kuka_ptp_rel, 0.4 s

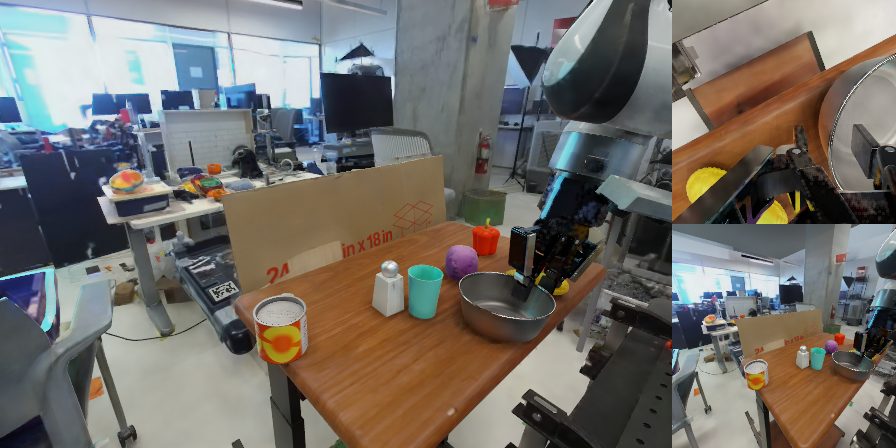R joints -31 21 23 -148 32 169 -21, 438 -31 37, 9 25 -96, 33 91 26, 38. Camera 266 426 293, 77 -54 -34, -57 -82 -1

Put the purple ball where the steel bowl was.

PTP_REL {A1 7.96, A2 -6.93, A3 -7.83, A4 2.38, A5 -12.01, A6 -8.70, A7 11.31}
GRIP(65.1)
